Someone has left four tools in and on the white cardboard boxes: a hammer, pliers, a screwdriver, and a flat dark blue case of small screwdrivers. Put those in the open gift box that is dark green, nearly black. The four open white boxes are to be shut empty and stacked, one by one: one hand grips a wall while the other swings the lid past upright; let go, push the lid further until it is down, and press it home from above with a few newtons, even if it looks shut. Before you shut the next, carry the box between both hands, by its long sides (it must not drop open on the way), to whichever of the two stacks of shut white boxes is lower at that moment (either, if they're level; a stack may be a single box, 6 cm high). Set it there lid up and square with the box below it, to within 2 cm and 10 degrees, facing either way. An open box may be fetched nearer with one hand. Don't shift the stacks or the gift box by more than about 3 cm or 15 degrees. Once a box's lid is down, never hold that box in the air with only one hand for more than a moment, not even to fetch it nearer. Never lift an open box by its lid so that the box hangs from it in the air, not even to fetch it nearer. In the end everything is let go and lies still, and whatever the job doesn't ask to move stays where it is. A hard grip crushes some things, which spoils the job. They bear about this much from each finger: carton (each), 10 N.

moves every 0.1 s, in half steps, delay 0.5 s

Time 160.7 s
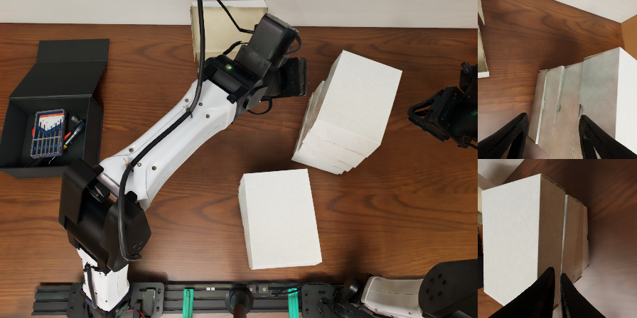C571 R585634321465579550584550480004 L530645344555571544582445487044

R368528454512466458500 L423542535450426483500
R378526459514472457500 L424540534452426482500
R408524468513482462500 L428540532452426482500
R437522478511490466500 L429540531451426480500
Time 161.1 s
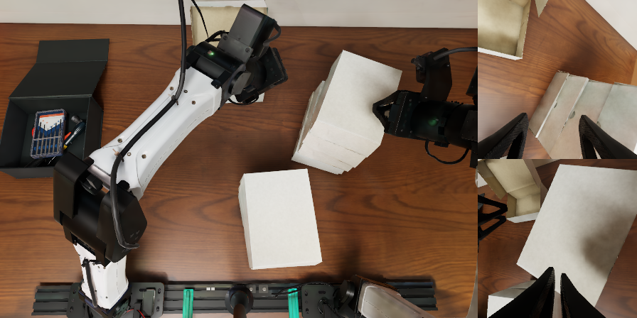C571 R561627317465576555593534512004 L520649346547578541577441523044

R479522490508502476500 L431540530451428480500
R500520500505506482500 L433542529451428480500
R514522503501508487500 L437544525452430479500
R512522499498506489500 L442546525453432481500
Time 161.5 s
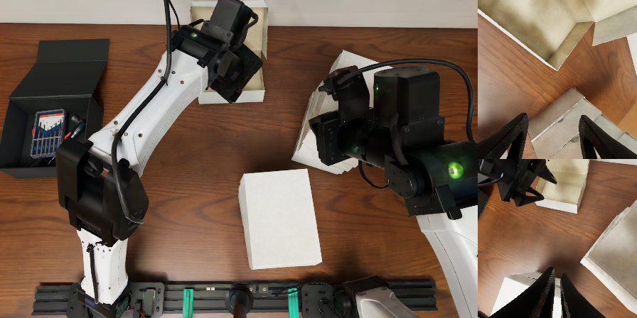C571 R530627308462576553588512545004 L506657351536587534555451567044

R509522499496504491500 L460554520462446483500
R508522497497504492500 L475560520471456486500
R506520498496504493500 L491554508481472489500
R503514498 L502544506490484492500
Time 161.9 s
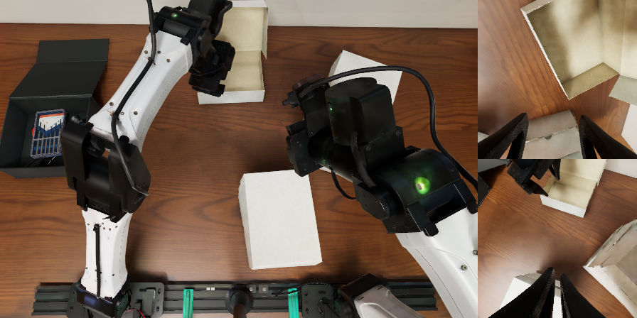C571 R526627307467576557588503547004 L494664355531592522523470592044

R502506499 L504526502496490493500
R502506499 L499526491491494497500
R500506500 L497520488491496497500
R499504498 L498516489492496498500
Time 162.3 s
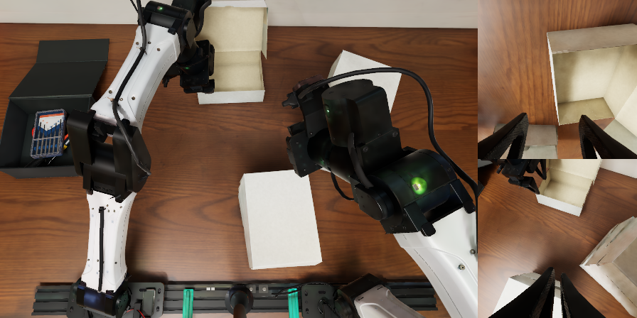C571 R527628307470577557589501545004 L488672357531594515501484599044

R499504498 L496516491492496498500
L496516491492496498500
L496516491493498497500
L496516491494498499500
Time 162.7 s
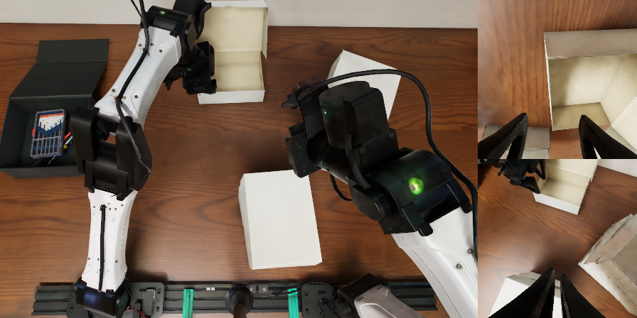C571 R528629307471577557590500544004 L489674359533593516497484599044

L495510496
L498498504
L499496506
L499496506
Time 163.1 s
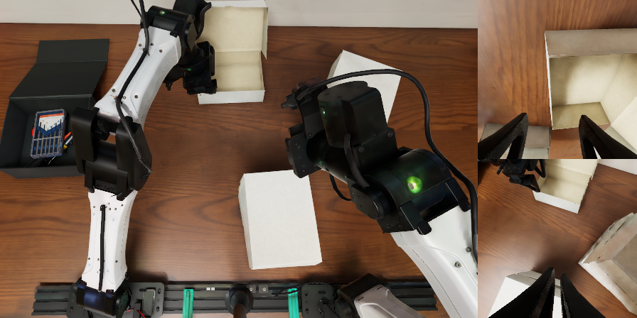C571 R528629307472578556590500544004 L489675359533593515496485599044

L499496503
hold
hold
hold
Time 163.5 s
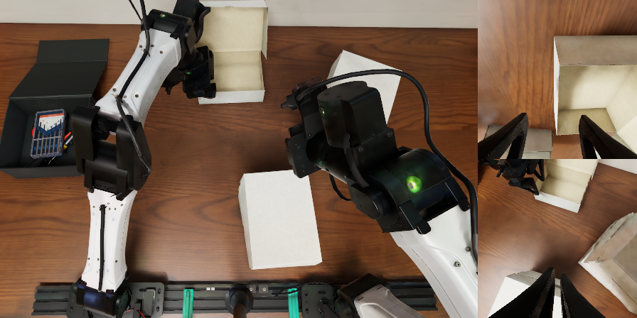C571 R528630307472578556590500544004 L488677357533593513495488599044

hold
L503514501
L508530502
L513550501
L517562500
L517560496
L513558491492500503500
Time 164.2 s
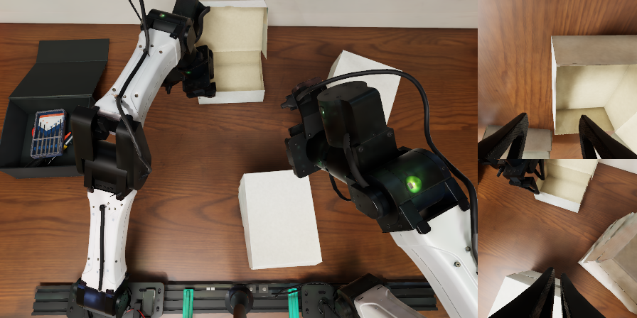C571 R528630307472578556590500544004 L489677358534593514495487599044

L512542489492500503469
L512528492495500503469
L512520492497502502485
L512518492
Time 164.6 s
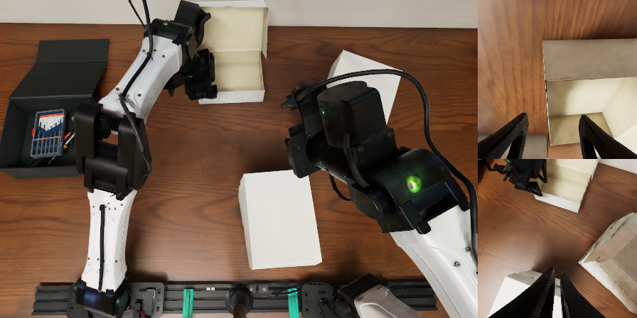C571 R528630307472578556590500544004 L489683360534592517494484599044

L512518492
L512516492
L512516489494502502500
L509512489491502501500
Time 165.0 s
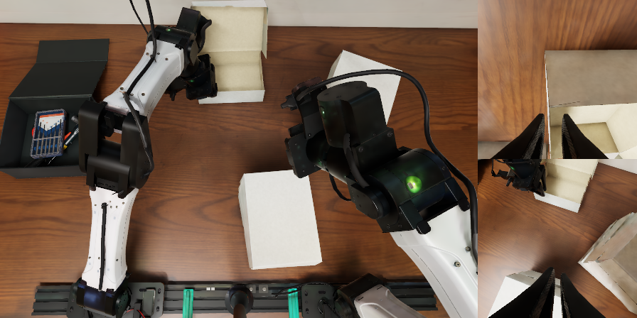C571 R528630307472578556590500544004 L489687360534593515493486599014

L504504488484500501500
L504492492482500498500
L507482503488500496500
L509480506493500493500
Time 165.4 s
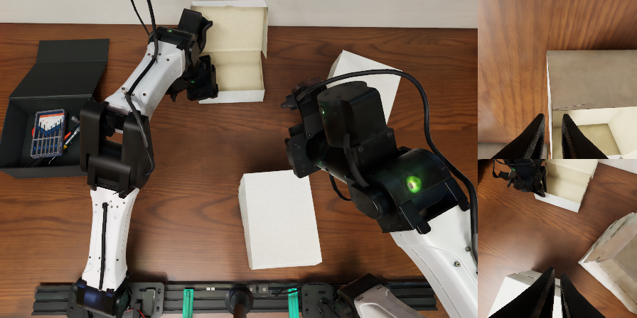C571 R528630307472578556590500544004 L490688359534593514493487599014

L507480510498500494500
L505482511501500494500
L504482509504500495500
L501482509504500495500
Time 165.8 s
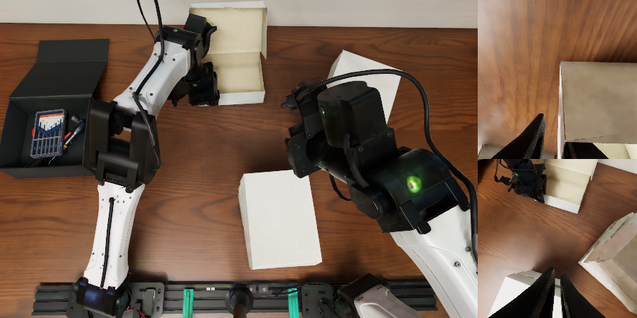C571 R528629307472578556590500544004 L490691355532595502494500600014

L500484507
L502484506
L502486506
L499492503
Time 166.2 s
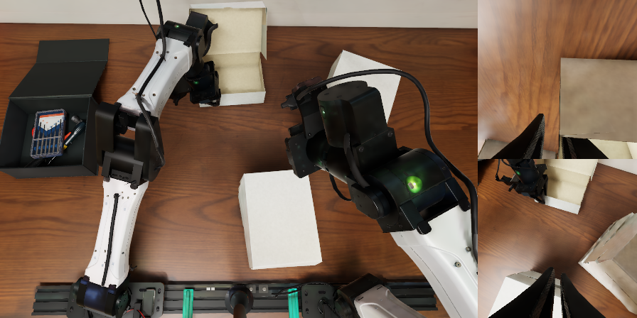C571 R527629307472578556590500544004 L491691355532595500494502600014

L498494504
L498494504
L498494504
L497498502
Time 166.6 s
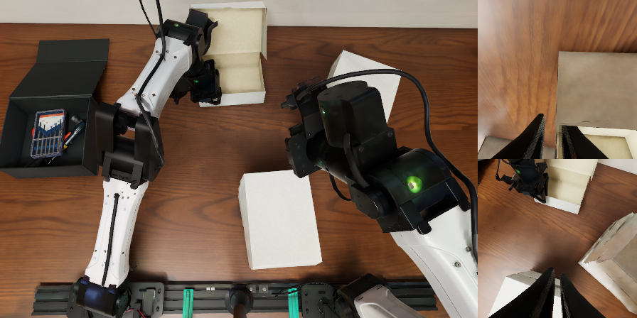C571 R527629307472578556590500544004 L492690356534594500494502600014

hold
hold
hold
L497500499500500500493
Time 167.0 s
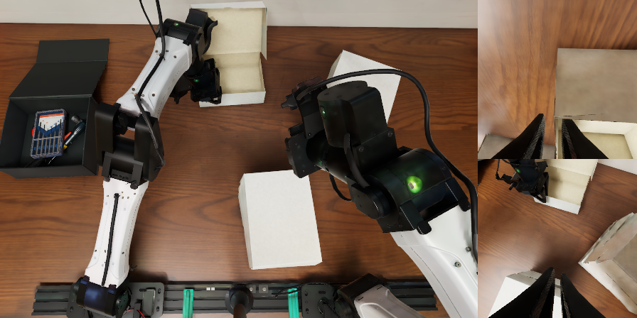C571 R527629307472578556590500544004 L492689356534594501494501600014

L497500499500500500493
hold
hold
hold
hold
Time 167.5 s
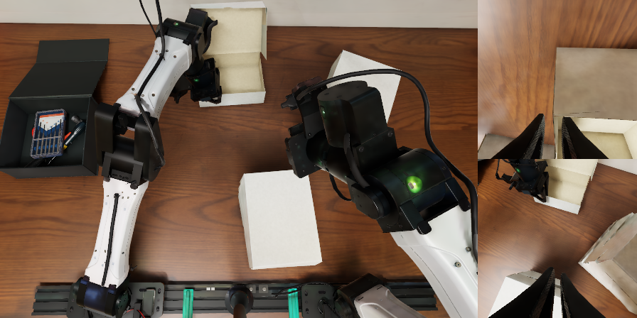C571 R527629307472578556590500544004 L492689356534594501494501600011

hold
hold
hold
hold
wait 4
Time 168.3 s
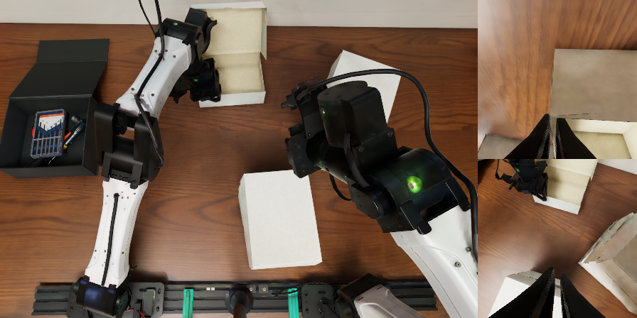C571 R527629307472578556590500544004 L491689356534594501494501600003

hold
L498492497
L494486492
L481478479503510501500
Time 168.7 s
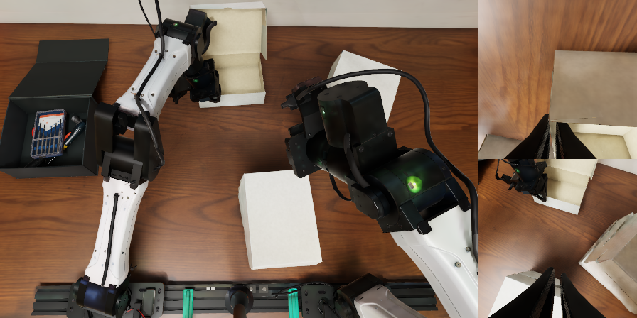C571 R527629307472578556590500544004 L491690356534594500494502600003

L468466471506520498500
L451464456508536497500
L440470447509548496500
L433478437511560495500
L431484433511566495500
L431486433513570494500
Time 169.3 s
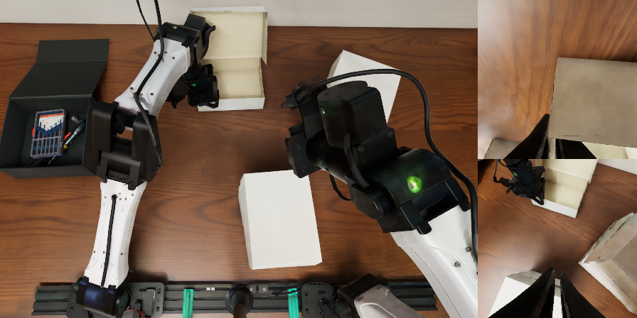C571 R527629307472578556590500544004 L488690350533594495498506600003

L430486432513570494500
R493502507497498502500 L427488428512572497500
R484506516493496504500 L425488428511572498500
R456514539483494511500 L421490426512574499500
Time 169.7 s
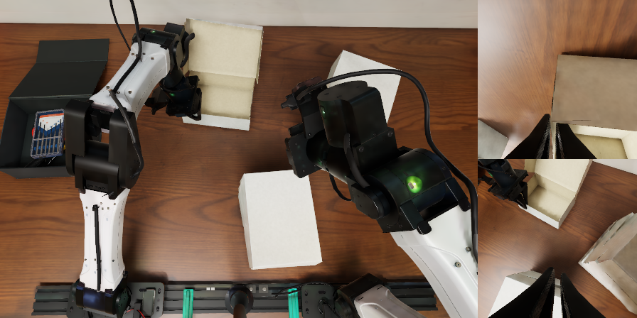C571 R527629307472578556590500544004 L478688340533594487517507598003

R434522556473490518500 L417494428510574500500
R409528576462488526500 L420496431510570500500
R397532587456488532500 L423500436508566502500
R394528589456488535500 L439506452509554503500
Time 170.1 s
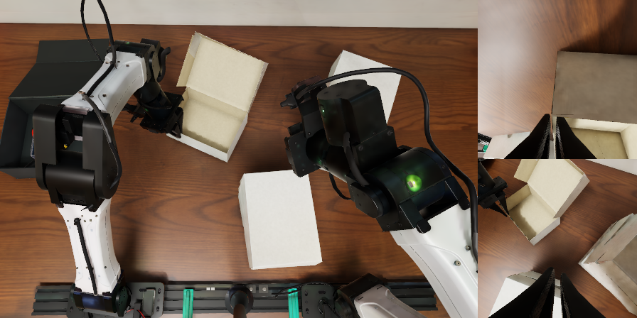C571 R526629308471578555589501545004 L465687325531592477551504586003

R397524584455488537500 L450510469508544504500
R419516562464490532500 L469512490508528504500
R439508546473492528500 L479512502508518504500
R469500521483494518500 L486506507506510506500
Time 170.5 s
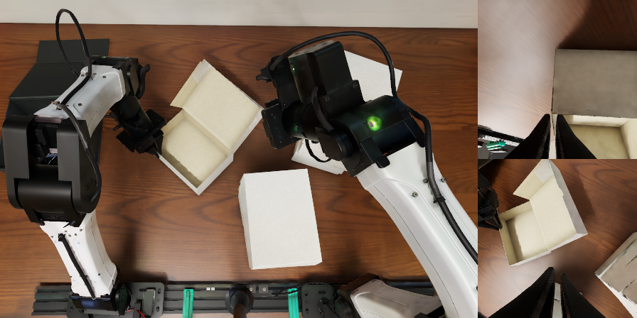C571 R513633321462583540586517548004 L454687312526592470575501566003

R486494512492498513500 L487506506504508507500
R499498503496500508500 L487506506504506507500
R504502502496500505500 L487506506504506507500
R507506503 L487506506504504507500
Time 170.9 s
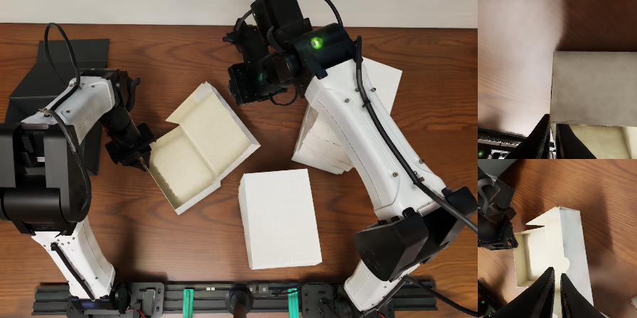C571 R498638333449584519580538547004 L449689307522592467584499554003

R508506504 L487506506504504507500
R505506504 L489504505504504507500
R504506502 L489504505502504506500
R500508500
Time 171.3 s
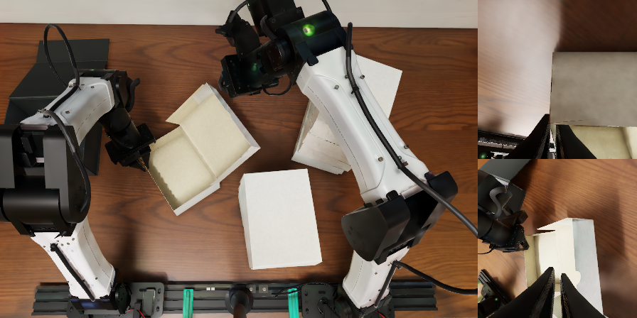C571 R496637334445582517577542547004 L449689307522592467585498553003

R500508500
R500506500 L504498502
R500506500 L504498502
R500504500 L505498504
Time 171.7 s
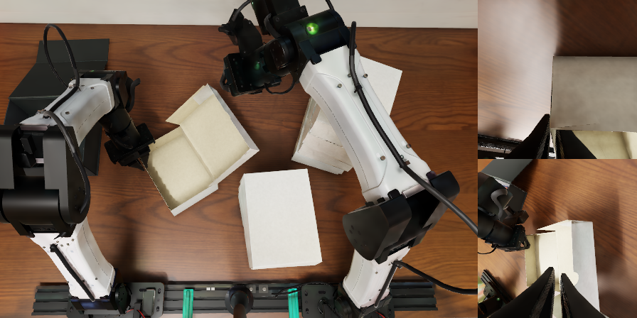C571 R496637334444581517577544547004 L447690308518593469586500550003

L505498504
L505498504
L505498504
L503498505
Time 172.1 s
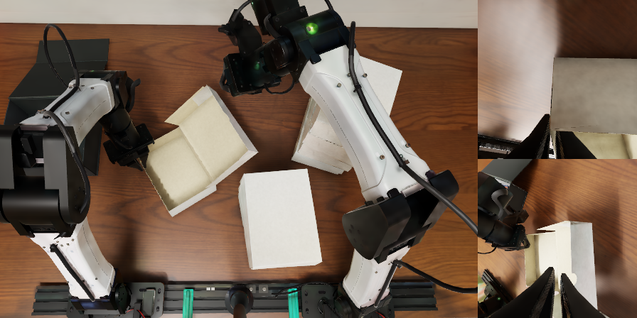C571 R496637334444581516577544546004 L447690308518593469587500550003

L502500503
hold
hold
hold
hold
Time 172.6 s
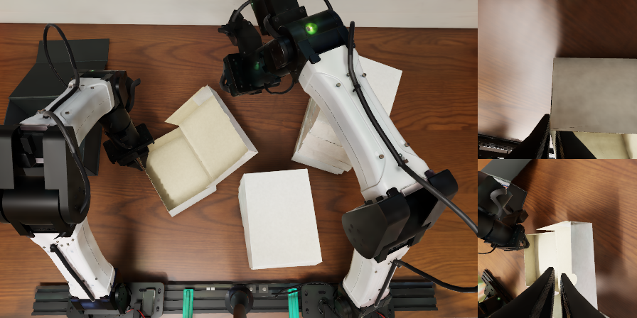C571 R496637334444581516577544546004 L447689308518593469587500550003

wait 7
R511522502499500496500
R522544504499498491500
R545582513502496484500
R562606521505492479500
R565624521503492476500
R556624522506490477500
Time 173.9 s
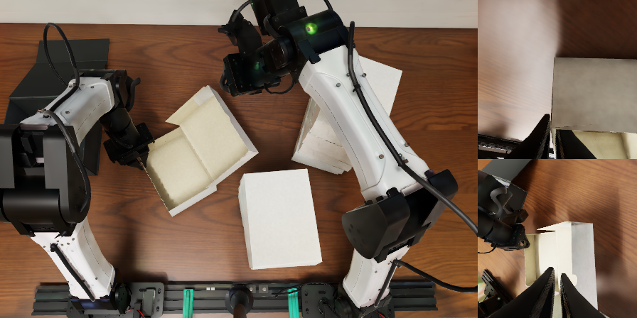C571 R496638334444581515577544546004 L447690308518593469586500550003

R520614518505490482500
R492606510503492486500
R466562496503494491500
R452526482504496495500
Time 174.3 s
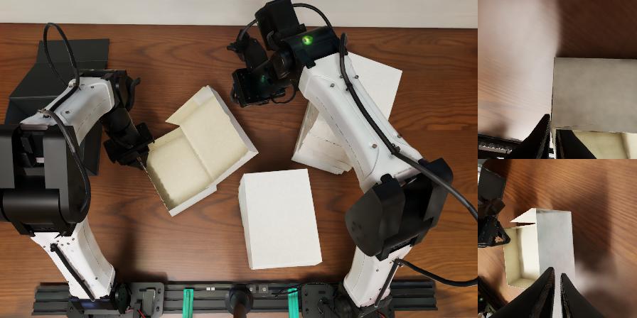C571 R503653335450586512580540545004 L447690308518593469586500550003

R442480474503496498500
R446454474
R453434476
R442414482509502503500
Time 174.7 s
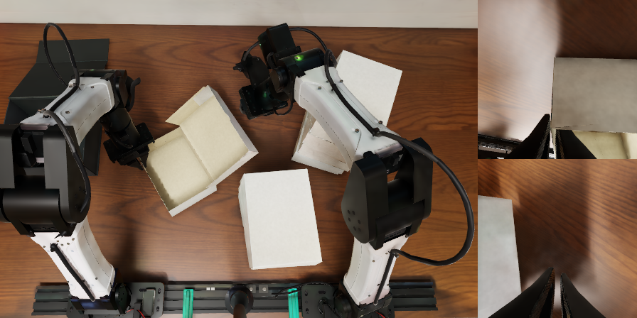C571 R507674338457590511582533547004 L447690308518593469586500550003

R433406480512502507500
R432402478512502507500
R434404477514504507500
R431406477514504507500
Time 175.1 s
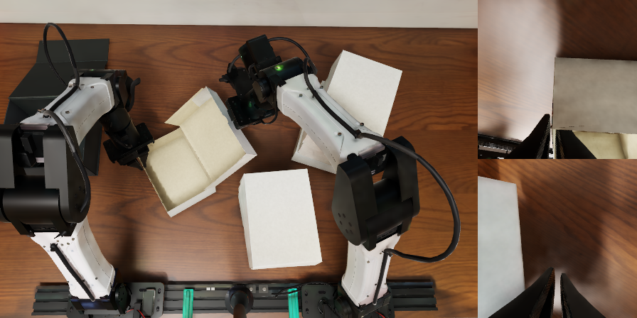C571 R500674333460591508582531548004 L447690308518593469586500550003

R430416472514504507500
R428422472514504507500
R437434475512504507500
R444438478512506507500
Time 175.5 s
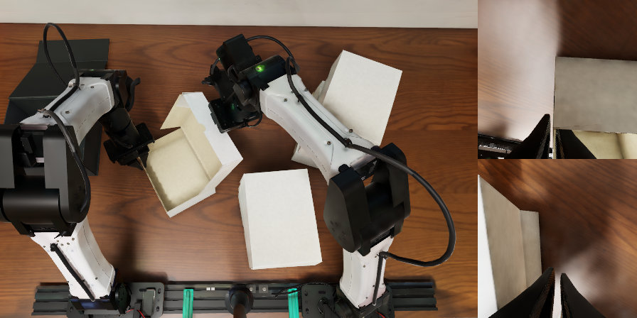C571 R491668328461592506581531549004 L447690308518593469586500551003

R462446490512506507500 L500500500500500500540
R475452495511506505500 L500500500500500500540
R483452504512504507500 L500498500502500499526
R487452506512504507500 L500494500502500499508
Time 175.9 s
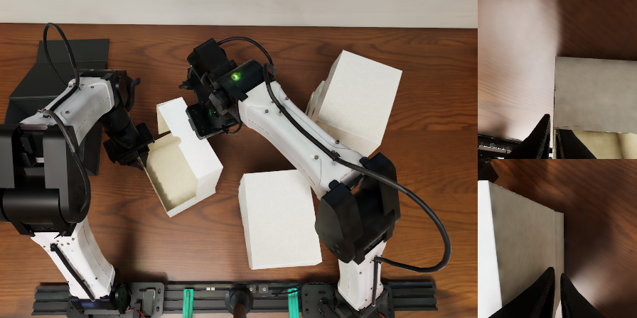C571 R481664323461592507581531550004 L447690308518593469586500551003

R487452506512502507500 L496468498508500490500
R486452505512500507500 L493442497512500482500
R486452505512500507500 L491420497516500477500
R485452506510500508500 L492404503524502474500
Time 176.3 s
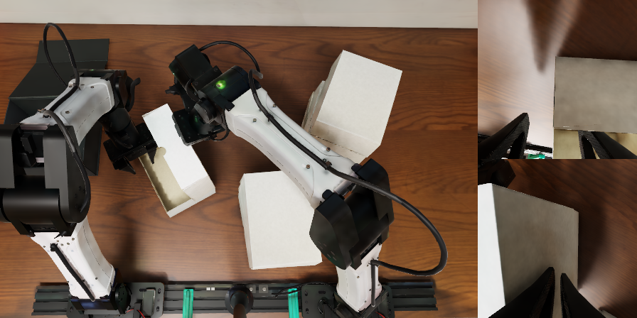C571 R477663319461592508582531549004 L447690308518593469586500551046

R488458503509500506500 L484424501531500481500
R494466502506500506500 L474448494537498487500
R496478498 L464472469547492495460
R495488496 L459486446555488499460
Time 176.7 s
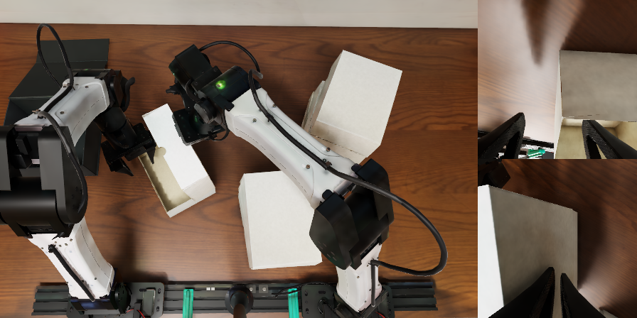C571 R477663320461592509582530549004 L446685307525592469585495553050

R484502487 L480494434562484499479
R471512479 L504498435566482501500
R460526466 L526506434564480498500
R455538458498502504500 L531514435560476496500
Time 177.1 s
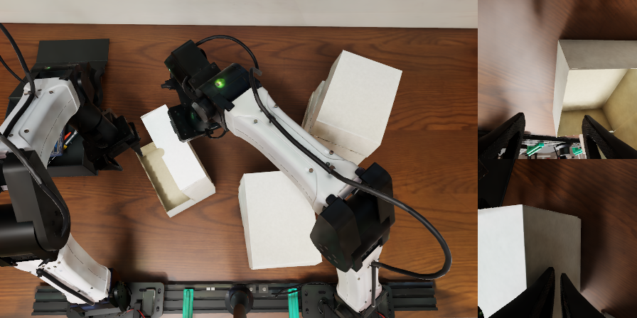C571 R475658320458590512581531550004 L443677308532594484583481553040

R463566445492502503500 L527532448546478493500
R473586439488504501500 L525550459532482493500
R484600444488504501500 L523570473513490494500
R491606451488504501500 L521580481501494494500
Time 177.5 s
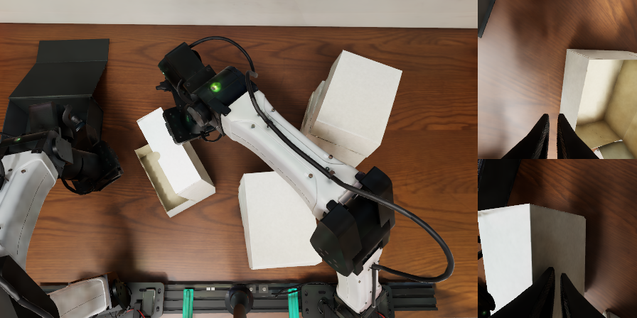C571 R470657318457589513580531551004 L439677299528591530578460548006

R504594466490504500500 L514564485495496496500
R512582478491504497500 L511552481492498498500
R513564487492502496500 L505530482
R511558488492500496500 L503520486
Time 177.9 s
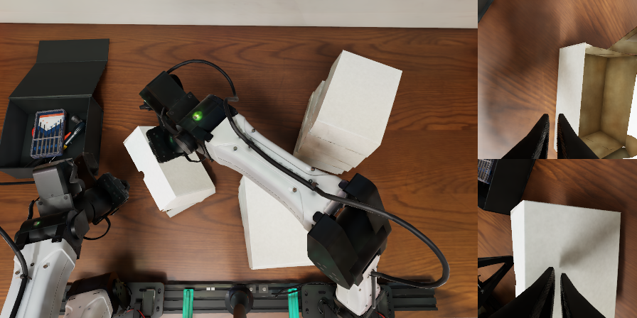C571 R463664311453587512578535552004 L442681295525580554574448543006

R511554488494500494500 L501516487
R511556488493500493500 L501516487
R513552487493500493500 L501516487
R511548488493500493500 L501516487
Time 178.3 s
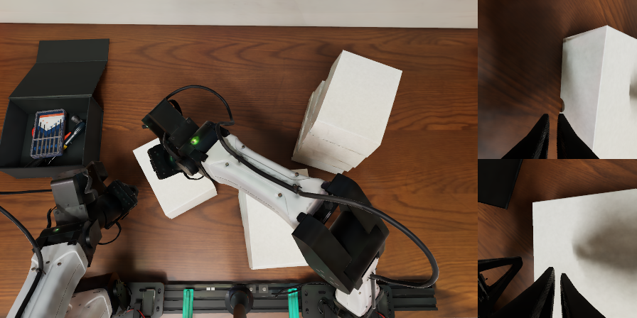C571 R461675307451587512578537550004 L444688294527579555571445544006

R513550487493500493500 L500512490
R511548488493498493500 L499504496
R514548488493498493500
R510540491493498493500
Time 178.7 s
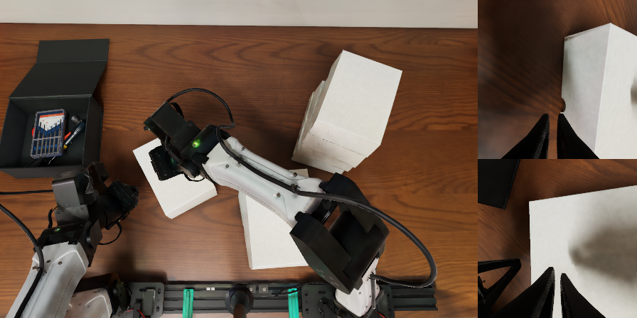C571 R461676307451586513578538549004 L444689294527579555571445544006

R507534493494500494500
R504524495
R503512498
R500506500
